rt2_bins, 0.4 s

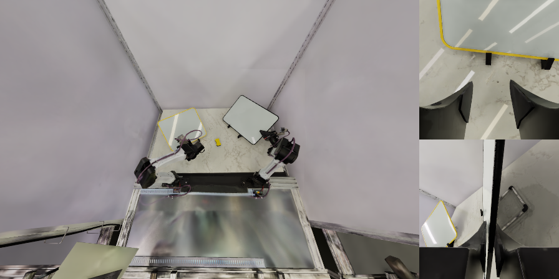R 385 -395 131, 95 32 5, 24 -59 -77, 8. L 236 226 118, 68 49 -55, 62 -79 6, 55. Camera -165 16 949, 50 2 -86, 1 -100 -2

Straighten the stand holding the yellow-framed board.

0 128 129 128 128 128 129 247 128 128 128 128 128 128 93
